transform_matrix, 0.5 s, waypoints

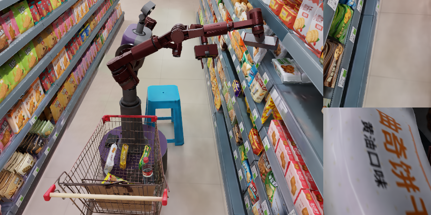R 808 -207 318, 32 75 -58, 93 -38 2, 55. L 550 143 21, 18 -72 -67, -98 -19 -6, 72. Base. Head -8 34. Camera 427 -1716 921, -9 82 -56, 99 11 0
right matrix: 0.203 0.927 0.316 0.808 0.543 -0.375 0.751 -0.207 0.815 0.019 -0.579 0.318; gripper: 0.055
left matrix: 0.081 -0.980 0.183 0.550 -0.669 -0.190 -0.719 0.143 0.739 -0.064 -0.671 0.021; gripper: 0.072
base: 0.000 0.000 0.000
head: -0.139 0.593

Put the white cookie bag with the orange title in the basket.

right matrix: 0.203 0.927 0.316 0.808 0.542 -0.375 0.752 -0.206 0.815 0.019 -0.579 0.319; gripper: 0.043
left matrix: 0.081 -0.980 0.182 0.550 -0.669 -0.189 -0.719 0.143 0.739 -0.063 -0.671 0.021
base: 0.000 0.000 -0.001
